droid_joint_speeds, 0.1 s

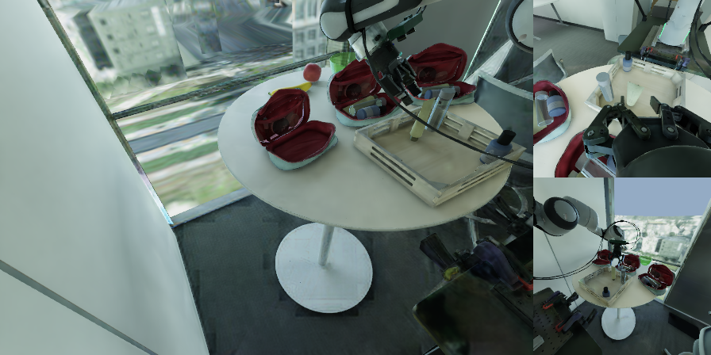R joints 12 64 -20 -50 -5 66 -28, 579 -63 133, -70 -32 -64, -42 91 1, 61. Camera 146 562 500, 67 -26 -70, -43 -90 -8

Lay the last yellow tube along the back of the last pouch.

[0.07, -0.21, -0.01, -0.41, -0.02, 0.20, 0.02, 0.31]
